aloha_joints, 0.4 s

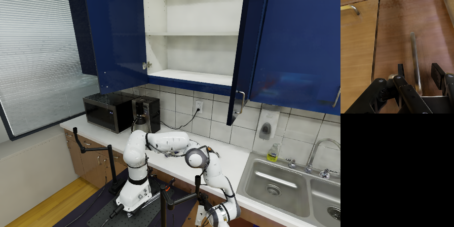R joints -58 81 -17 -87 71 78 -77, 308 -284 68, 63 76 -13, 21 -1 98, 45. Camera -631 -622 1138, 78 49 -39, 53 -85 0
[-1.012, 1.421, -0.289, -1.520, 1.233, 1.370, -1.352, 0.51]

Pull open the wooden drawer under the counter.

[-1.000, 1.424, -0.296, -1.519, 1.236, 1.369, -1.352, 0.51]
